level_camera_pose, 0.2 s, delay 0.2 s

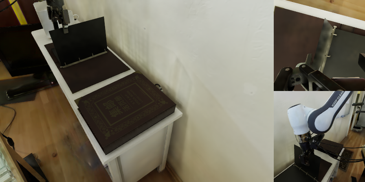R -379 375 824, -5 98 -19, -76 8 65, 84. Camera 570, -2 69 72, 100 3 0
R405594456495598481424508565084

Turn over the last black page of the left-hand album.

R400597469514593466431534564084
